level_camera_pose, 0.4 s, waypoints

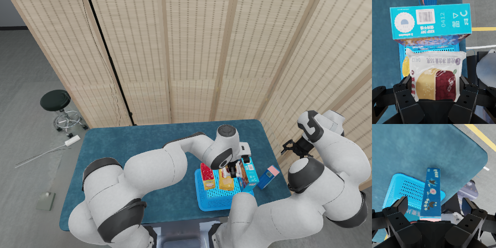R 591 916 481, -39 88 -27, 58 0 -82, 85. L 244 867 402, 25 97 -3, 1 -3 -100, 66. Camera 1154, 1 78 63, 100 -1 0
R648729370461588473558500418085 L561717350525597497501497400066

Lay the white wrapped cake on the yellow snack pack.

L563738354524597502509500400066
